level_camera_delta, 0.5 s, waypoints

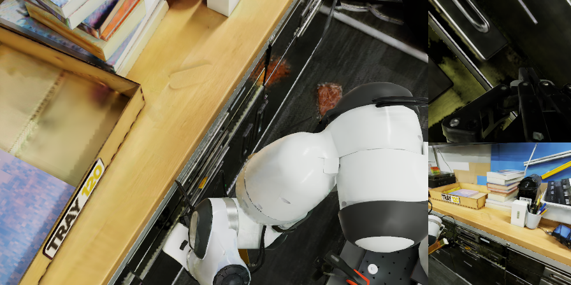R -76 1243 296, -31 84 45, 18 52 -84, 0. Camera 1300, 0 92 39, 100 0 0

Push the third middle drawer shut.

R494503504503501500499
